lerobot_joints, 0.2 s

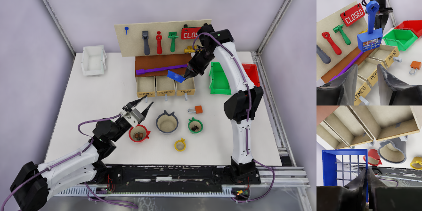R joints 17 128 140 -88 -22 54, 391 -85 221, 8 43 -90, -53 -75 -40, 3. L joints -45 48 17 46 3 24, 238 77 273, 65 -72 25, -61 -69 -40, 30. Camera -166 14 957, 49 3 -87, 1 -100 -3
{"right_j1.pos": 17.1, "right_j2.pos": 127.6, "right_j3.pos": 140.0, "right_j4.pos": -88.5, "right_j5.pos": -21.8, "right_j6.pos": 54.0, "right_grip.pos": 3, "left_j1.pos": -45.0, "left_j2.pos": 48.0, "left_j3.pos": 16.8, "left_j4.pos": 46.2, "left_j5.pos": 3.0, "left_j6.pos": 24.1, "left_grip.pos": 35}

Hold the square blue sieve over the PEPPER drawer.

{"right_j1.pos": 15.9, "right_j2.pos": 124.6, "right_j3.pos": 136.4, "right_j4.pos": -87.1, "right_j5.pos": -19.2, "right_j6.pos": 43.4, "right_grip.pos": 0, "left_j1.pos": -39.0, "left_j2.pos": 53.8, "left_j3.pos": 20.8, "left_j4.pos": 44.2, "left_j5.pos": 21.2, "left_j6.pos": 30.7, "left_grip.pos": 36}
